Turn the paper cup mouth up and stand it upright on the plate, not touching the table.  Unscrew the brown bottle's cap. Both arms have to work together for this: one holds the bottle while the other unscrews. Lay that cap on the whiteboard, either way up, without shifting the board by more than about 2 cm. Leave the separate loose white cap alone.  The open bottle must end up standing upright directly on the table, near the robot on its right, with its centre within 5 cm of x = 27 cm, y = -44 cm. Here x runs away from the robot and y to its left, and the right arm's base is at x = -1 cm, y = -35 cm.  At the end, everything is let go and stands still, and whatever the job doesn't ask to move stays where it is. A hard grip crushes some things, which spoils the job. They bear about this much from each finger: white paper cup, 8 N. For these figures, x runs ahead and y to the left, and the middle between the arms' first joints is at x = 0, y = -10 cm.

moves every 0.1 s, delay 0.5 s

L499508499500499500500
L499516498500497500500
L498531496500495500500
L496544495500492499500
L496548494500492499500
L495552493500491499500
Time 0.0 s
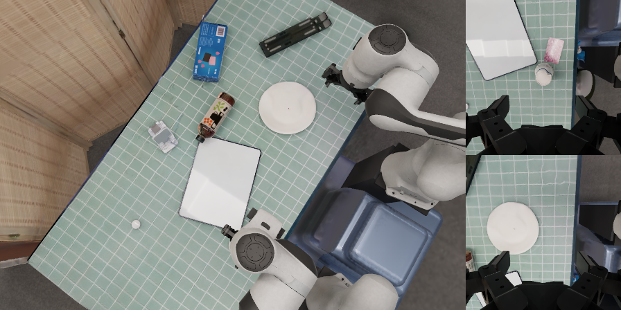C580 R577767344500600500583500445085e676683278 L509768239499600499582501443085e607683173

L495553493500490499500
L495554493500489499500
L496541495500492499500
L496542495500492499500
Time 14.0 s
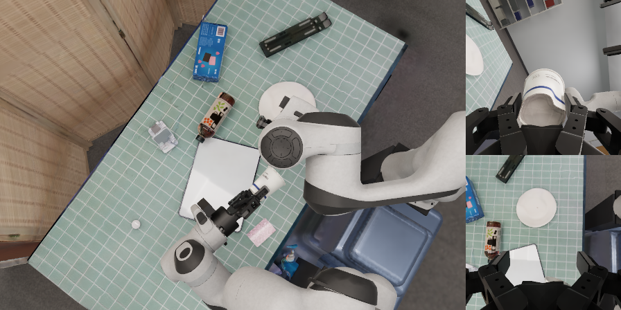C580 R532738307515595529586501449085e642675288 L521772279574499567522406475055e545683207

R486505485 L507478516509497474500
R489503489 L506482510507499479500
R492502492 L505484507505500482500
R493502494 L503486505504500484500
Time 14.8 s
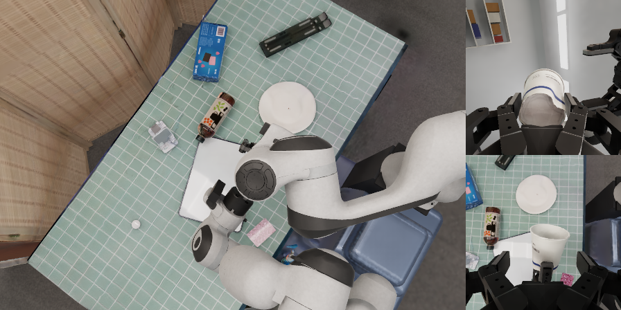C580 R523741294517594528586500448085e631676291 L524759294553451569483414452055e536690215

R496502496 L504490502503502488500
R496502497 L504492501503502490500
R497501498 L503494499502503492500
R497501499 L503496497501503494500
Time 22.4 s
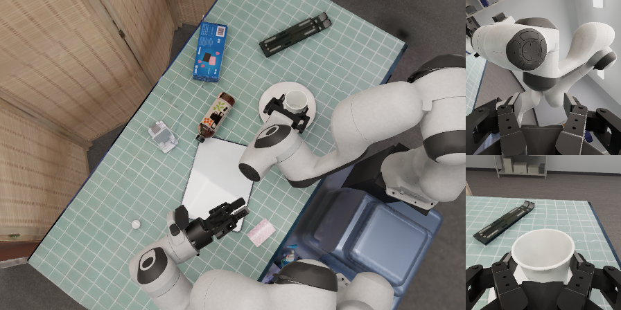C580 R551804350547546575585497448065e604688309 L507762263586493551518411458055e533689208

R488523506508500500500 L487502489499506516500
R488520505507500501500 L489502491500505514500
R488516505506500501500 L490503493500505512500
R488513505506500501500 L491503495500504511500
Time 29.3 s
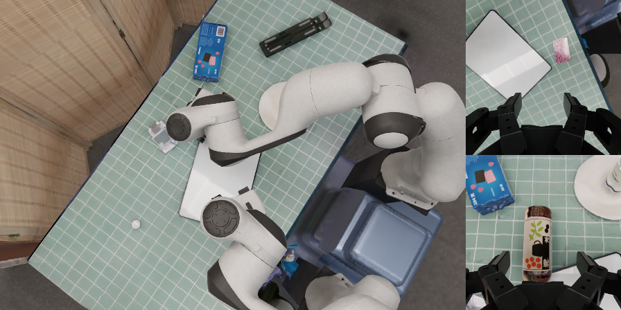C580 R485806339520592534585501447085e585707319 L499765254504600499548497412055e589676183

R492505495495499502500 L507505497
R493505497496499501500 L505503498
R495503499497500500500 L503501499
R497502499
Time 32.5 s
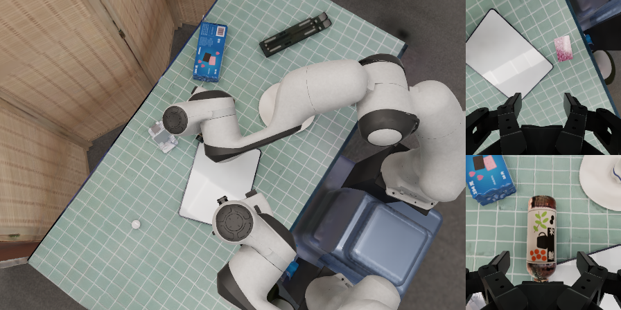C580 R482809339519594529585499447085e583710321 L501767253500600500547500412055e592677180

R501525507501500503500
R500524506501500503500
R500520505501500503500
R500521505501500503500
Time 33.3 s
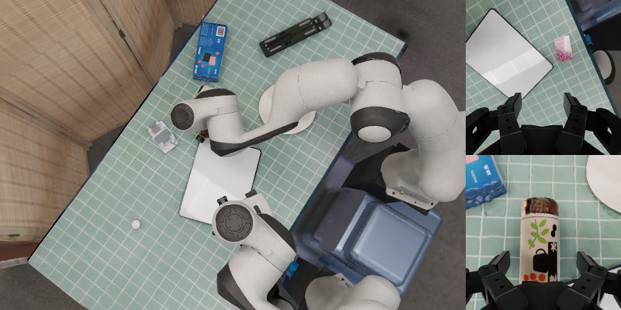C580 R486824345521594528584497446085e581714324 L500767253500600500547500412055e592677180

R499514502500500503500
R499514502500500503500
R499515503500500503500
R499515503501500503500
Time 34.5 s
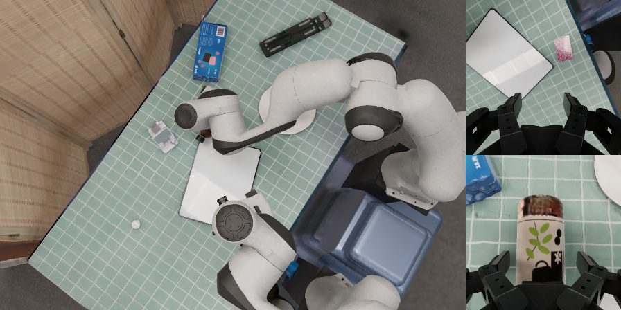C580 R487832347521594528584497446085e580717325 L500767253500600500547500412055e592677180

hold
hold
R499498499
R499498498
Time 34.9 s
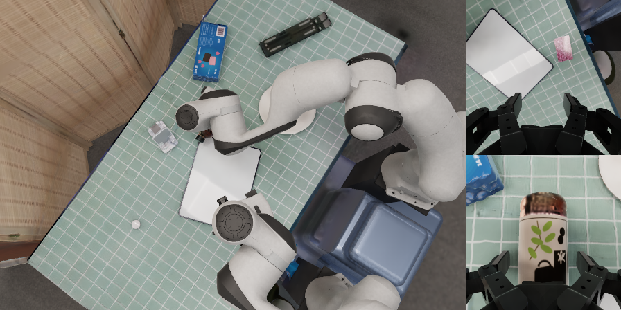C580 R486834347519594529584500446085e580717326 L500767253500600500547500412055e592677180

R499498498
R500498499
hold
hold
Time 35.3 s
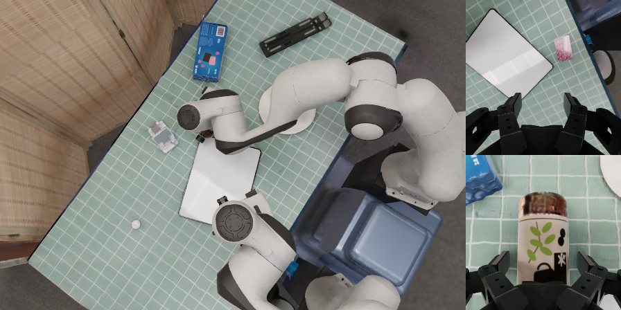C580 R486834347519594529584500446085e580717326 L500767253500600500547500412055e592677180

hold
hold
hold
hold
hold
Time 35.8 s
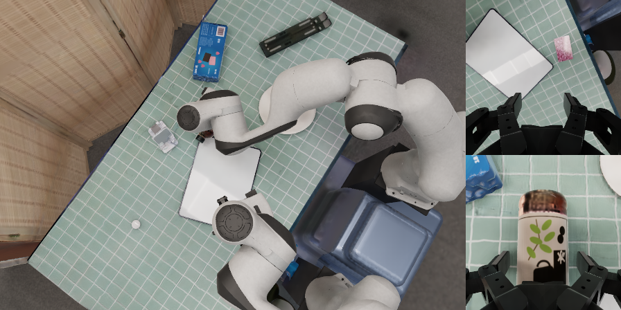C580 R486834347519594529584500446085e580717326 L500767253500600500547500412055e592677180

R500499500500500500460
R500499500500500500460
R500499500500500500460
R500499500500500500460
R501499500500500500460
R501500500500500500460
R501500500500500500460
R501500500500500500460
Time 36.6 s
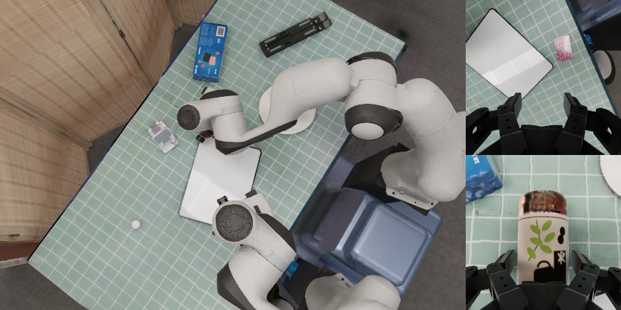C580 R486834347518594529584500446068e580717326 L500767253500600500547500412055e592677180

hold
hold
hold
hold
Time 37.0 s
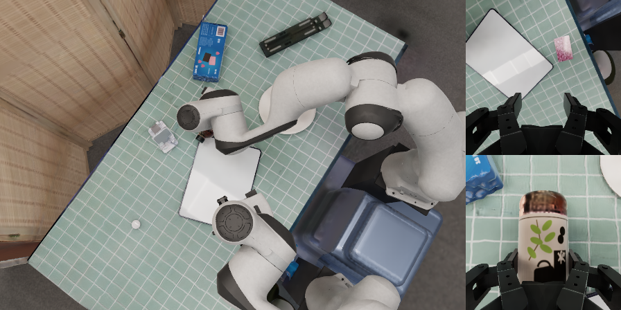C580 R486834347518594529584500446056e580717326 L501767253500600500547500412055e592677180

R501492500 L505500504500501500500
R501483500 L509500508500503500500
R501468500 L512500512500504500500
R501454500 L514501514500505500500
R501447499 L513501513500505500500
R503442498 L516501516500506500500
R505441497 L519502518500506500500
R507442497497499499490 L521502521500507500500
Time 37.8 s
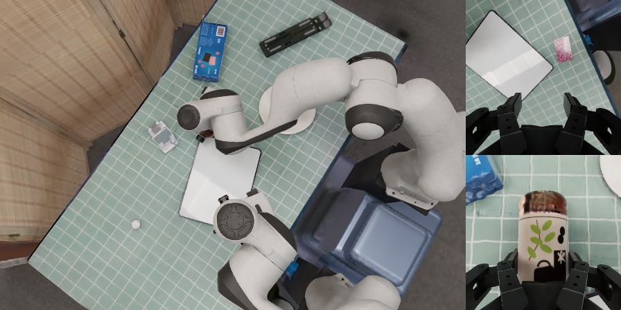C580 R486832347518594529584500446056e581716326 L502767255500600500545500411055e592677180

R507457497497499499490 L517502517501506499500
R516461497495499502490 L519502519501506499500
R524463497492500505490 L520503521501507499500
R531461498490500507490 L523503524501508499500
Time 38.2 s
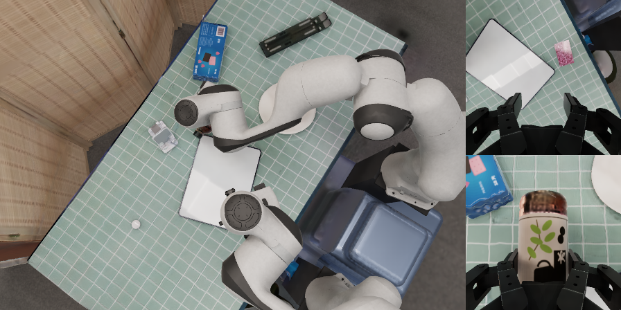C580 R485820348518594530583502445056e583711325 L505767258500600500541500409055e592677180

R539465500489500510490 L526504528502509499500
R545470500488501513490 L527505530502509498500
R546477499488501513490 L524505529502509498500
R550483498488501514490 L524505530502509498500
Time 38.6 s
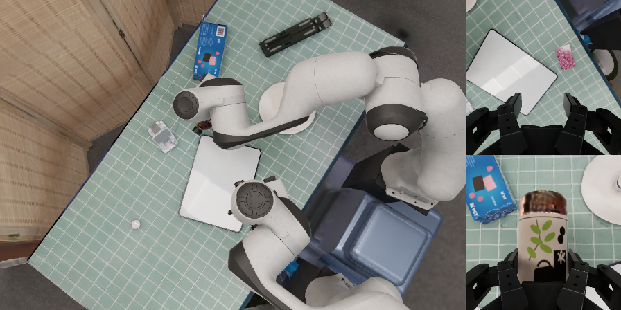C580 R488807348517595527583501444056e590703323 L510767263499600499534499406055e592677180

R551486497488502514490 L523506532502509499500
R546487497489502514490 L521505532502509499500
R547486499490502515490 L521505535502509499500
R546485500490502516490 L520504538502510499500
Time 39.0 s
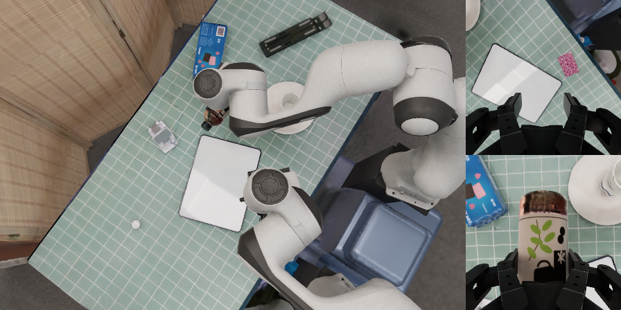C580 R498800348508599514581502441056e602692323 L518768270499600499525499403055e592677179

R542485500491502515490 L518504537503509499500
R543484502492502515490 L519504539503509498500
R543483502491502516490 L520504540503509498500
R538483502492502516490 L519504538503509498500
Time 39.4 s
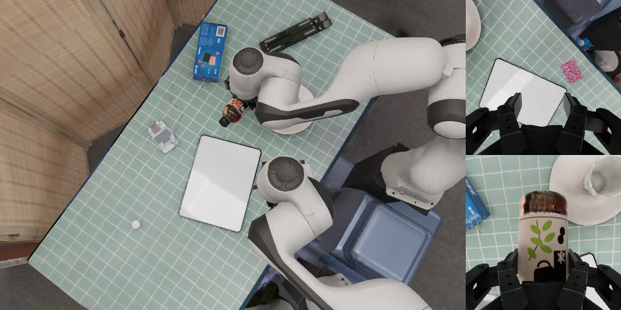C580 R512799348496600499578502437056e616683318 L526769275499600498516498401055e591677180

R539483505493503517490 L520504539503509498500
R540482506492503517490 L522504540502510498500
R536482505493503516490 L520504538502509498500
R538481504491502516490 L521505540503509498500
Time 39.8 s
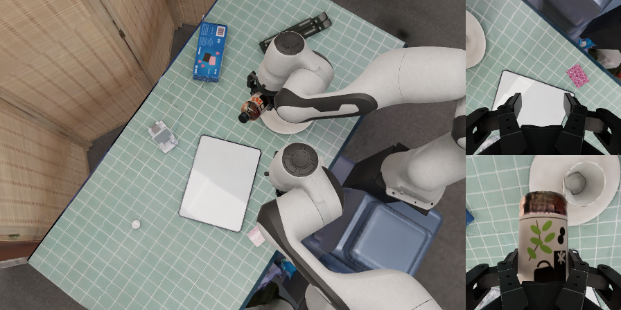C580 R524799348486598487575503434056e625678310 L531769282499600498507498400055e590676182

R538480502490502517490 L522505541503509498500
R534480501490502516490 L521505539503509498500
R535479502489502517490 L523505540503509498500
R535479502489503518490 L524505541502510498500
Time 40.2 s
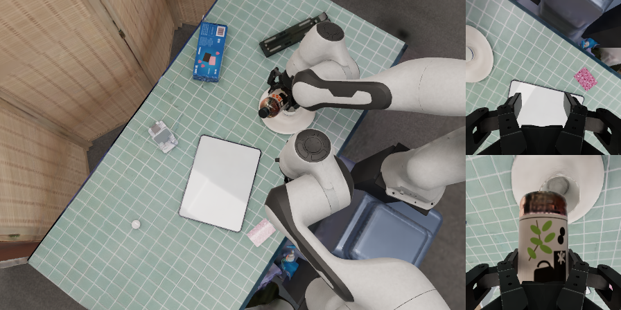C580 R537798348472593477572505430056e632676300 L538769289499600497498497400055e588676185

R531479502490503518490 L522505539502509497500
R532479503489503519490 L523505540502509497500
R533478503489503519490 L523505541502510498500
R530478503490503518490 L521505539502509498500
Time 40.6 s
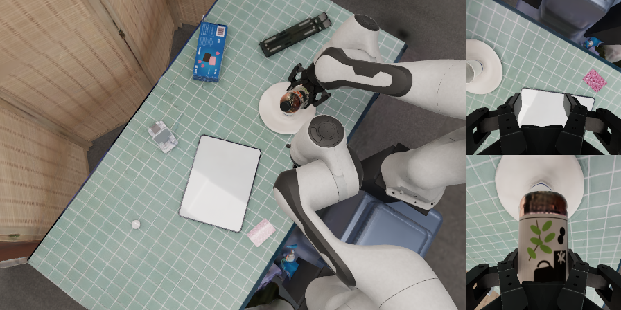C580 R553797349459585467568504427056e639675294 L545770297498600498488497401055e585675189

R531479505489504519490 L523505540502509498500
R533479505489504520490 L523505541502510498500
R531480506490504519490 L521505539502510499500
R534485508490504518490 L521505540502510499500
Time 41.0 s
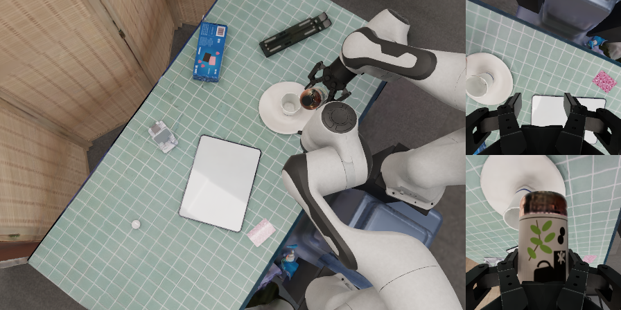C580 R564796349449576460565503424056e643675292 L551771303499600498480497402055e584675193

R537490509489503518490 L522506540502510499500
R534493509489502517490 L520506538502509499500
R531506510490502516490 L520506538502509499500
R528518512491502515490 L520506538502509499500
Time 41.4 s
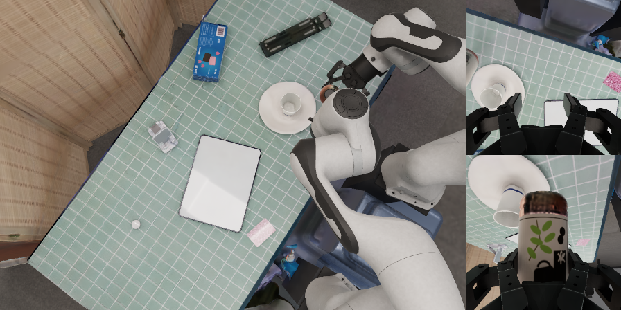C580 R578793349436561453560501420056e646675294 L559771311500600498470498405055e581675199

R523522513493501513490 L518505535503508498500
R514531514495500510490 L517505534502507498500
R507534515497499508490 L515504531502507498500
R502533515498498506490 L513504529502506499500
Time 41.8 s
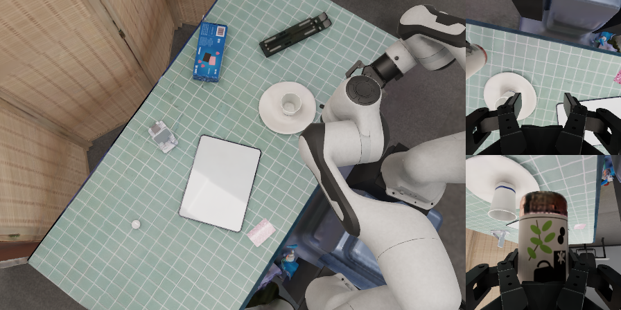C580 R590793348427546450556500417056e647675300 L565772318499600497461497408055e579676205

R498524516500499505490 L510504525502505499500
R497521518501500505490 L509503522502504499500
R495519519502501504490 L508503520502503498500
R495518518503501504490 L508503519502503498500
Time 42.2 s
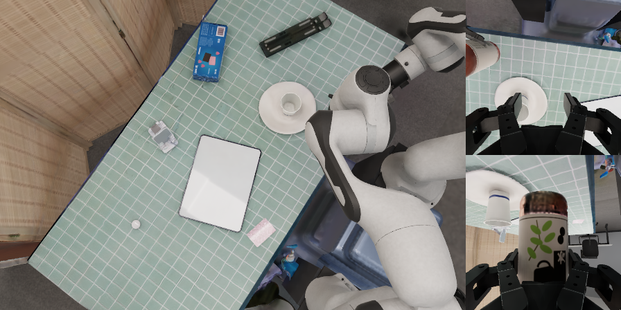C580 R596802347423538449554498416056e646677314 L569772324499600498455498411055e578676209

R495517517503501503490 L507503518502503498500
R494515516503501503490 L507503517502502498500
R494511515503501503490 L506503516
R493510515503501503490 L507503517502502499500
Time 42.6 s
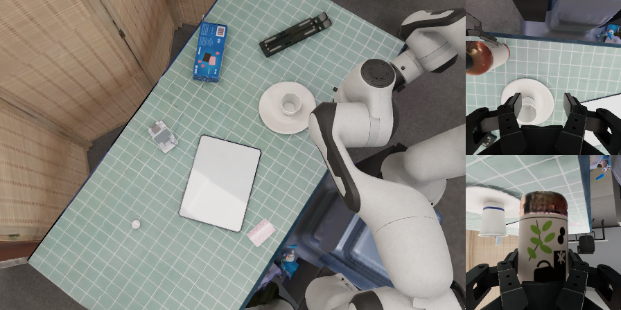C580 R597809347423535447556497417056e644680326 L572773327499600498452498412055e577677212

R493510515503500503490 L508503518502503499500
R493511515503500503490 L509503519502503499500
R493511514503500503490 L510503520502503498500
R493509514503500503490 L508503518501503498500
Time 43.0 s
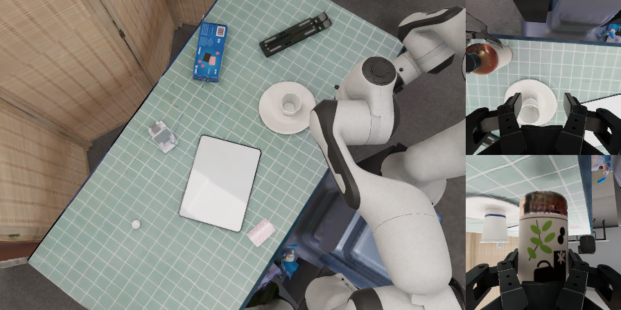C580 R597813348422535447555497417056e643682331 L573773328499600498451498413055e576677213

R494506514502500502490 L506503516
R494504514503501502490 L504503514
R494502514503501502490 L503502513
R493502514503501502490 L503502512
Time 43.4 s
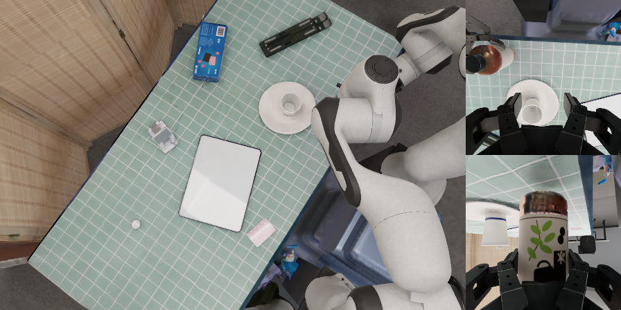C580 R597815348422534447555497417056e642683333 L574773329499600498449498414055e576678214

R493501514503501503490 L503502511
R495502512502500502490 L502502508
R497502507 L500501505
R499501503 L499500502
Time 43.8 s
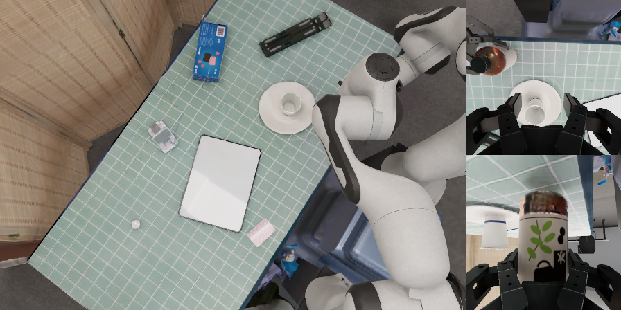C580 R597817348422534447556497417056e641684335 L575773331499600499448498415055e576678216

hold
hold
R500497499
R500496500
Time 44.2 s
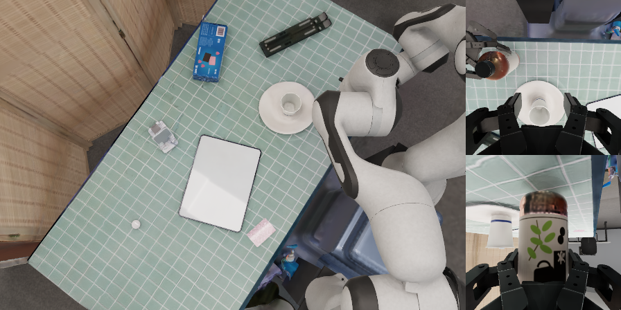C580 R596817351422535448555500417056e641685336 L576774333501600499447499415055e575679218

R500496500
R500497500
R501497500
R501498500
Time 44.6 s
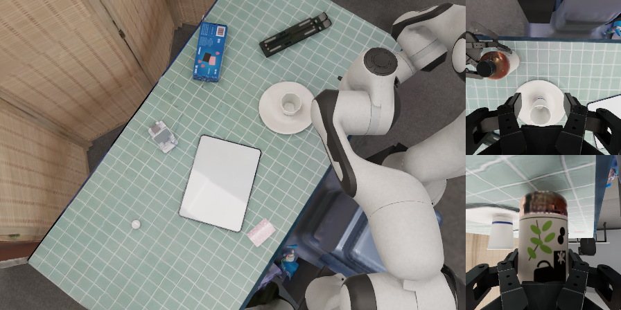C580 R596818351422535448556500417056e640685338 L575774334501600499447499415055e574679218

hold
L499500498
L499500498
L499500498
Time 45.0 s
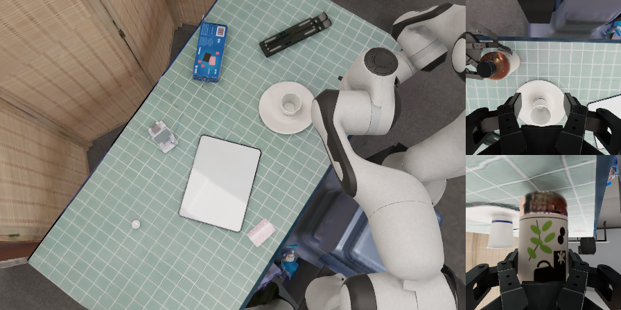C580 R595818351422534448555500417056e640685338 L575774334501600499447500415055e575679218

L499500498
L499500498
L499501498
L500501498
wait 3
R500503498
R500506498
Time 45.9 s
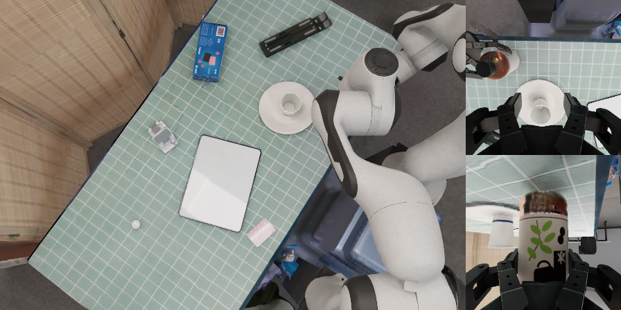C580 R596817352421534448555500417056e640685337 L575773334501600499447500415055e575679218

R500509498
R500512499
R500512499
R500515499
R500517500
R500516500
R500518502
R499519503
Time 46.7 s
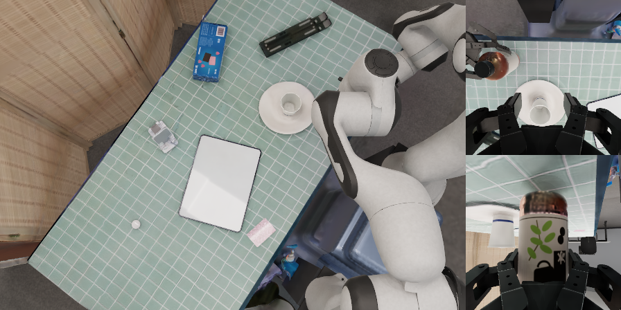C580 R596817351421534448555500417056e640685338 L575774333501600499447500415055e575679218

R499518504
R499520504
R499521504
R499519504
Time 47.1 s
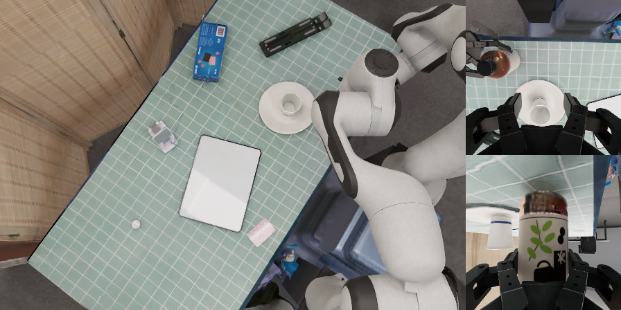C580 R596818350421533448555500417056e640686339 L575774333501600499447500415055e575679218

R499517504
R499515503
R499514503
R499514503
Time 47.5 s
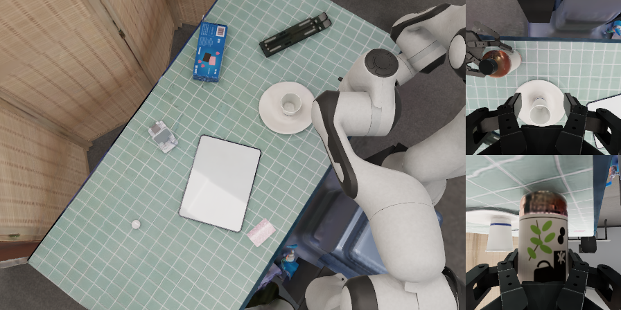C580 R596820350421533448555500416056e640687341 L575774333501600499447500415055e575679218

R499513503
R500500500500500500490
R500500500
hold
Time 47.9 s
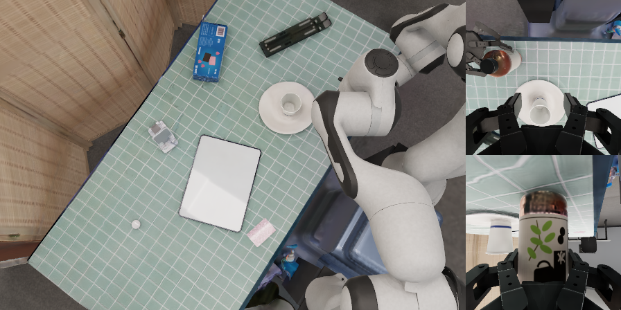C580 R596821350421533448555500416056e640688342 L575774333501600499447500415055e575679218

hold
L506504506
L513507511
L523513519
